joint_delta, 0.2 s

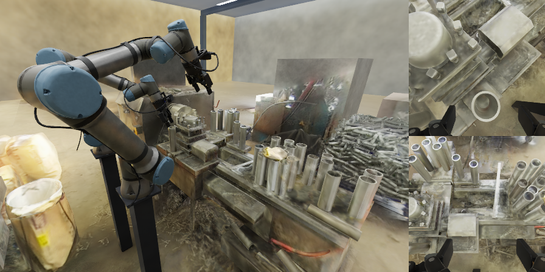R joints -73 -54 -110 -79 84 15, 370 -334 1352, 49 2 -87, 1 -100 -1, 88. L joints -112 -75 -132 -41 83 19, 339 -40 1117, 31 -29 -91, -68 -73 0, 88. Camera -240 -1058 1496, 60 71 -37, 76 -64 0

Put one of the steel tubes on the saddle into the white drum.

L499491493515501499500
